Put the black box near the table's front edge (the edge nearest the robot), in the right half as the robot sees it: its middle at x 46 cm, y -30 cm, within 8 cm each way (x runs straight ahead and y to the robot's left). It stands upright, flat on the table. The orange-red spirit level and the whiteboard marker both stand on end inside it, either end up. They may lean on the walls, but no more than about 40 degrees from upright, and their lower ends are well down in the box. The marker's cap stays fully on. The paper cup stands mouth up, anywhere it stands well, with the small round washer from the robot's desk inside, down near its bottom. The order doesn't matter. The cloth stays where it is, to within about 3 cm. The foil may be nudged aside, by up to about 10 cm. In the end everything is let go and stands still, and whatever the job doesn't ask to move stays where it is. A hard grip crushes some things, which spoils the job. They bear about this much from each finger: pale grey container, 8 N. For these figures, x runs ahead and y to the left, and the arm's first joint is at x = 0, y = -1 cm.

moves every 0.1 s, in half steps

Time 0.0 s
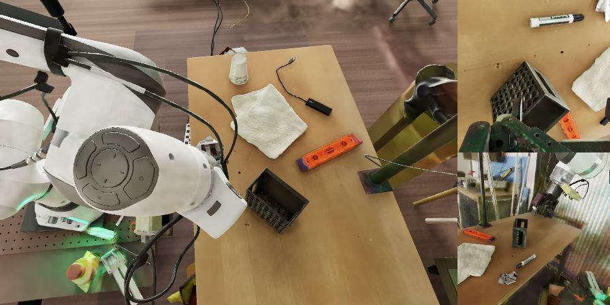C564 R502630296524593528497472596088e374534298

R520502503494514508460
R540502506489528517460
R593508512480550531460
R641514515473568541469
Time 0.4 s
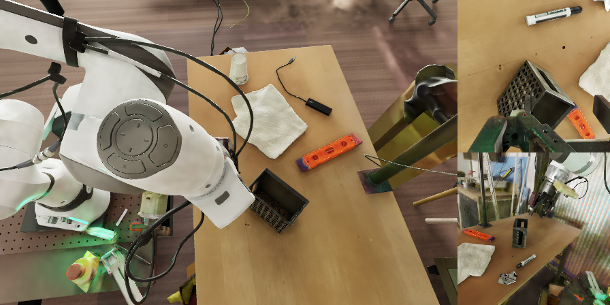C564 R507630298521596521514476596063e380534300

R680528519472580545478
R702544522474588548487
R678560512480582540500
R648568502484572532500
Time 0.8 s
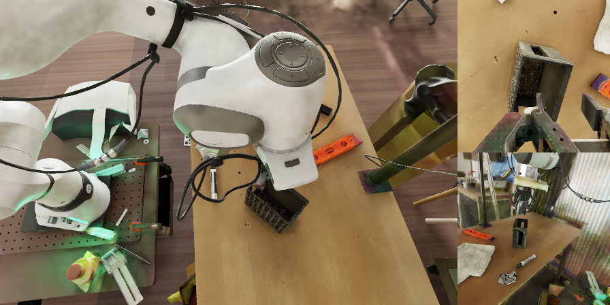C564 R530635304507600505554492584045e408535305

R596552492489548523500
R555526488493528516500
R524500490496514510500
R509486492497506506500
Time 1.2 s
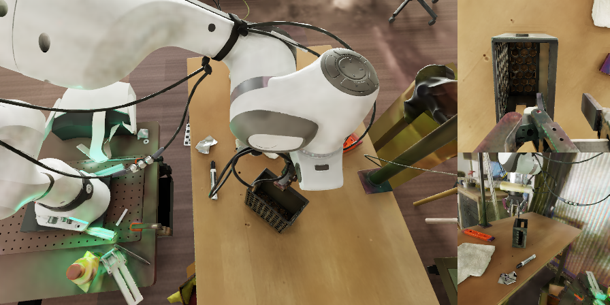C564 R540641304501600502566498575045e424540306

R500484492496504504500
R497488492496502504500
R496494493
R499498496
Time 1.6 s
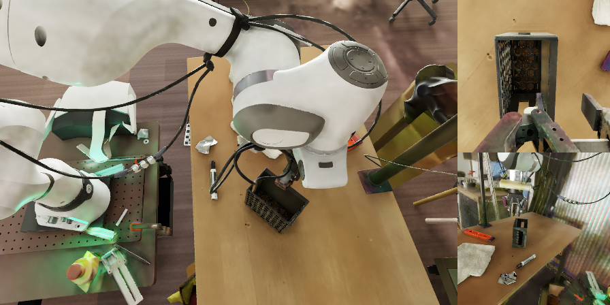C564 R540639303500600500567500574045e424540306

hold
hold
R501504499
hold
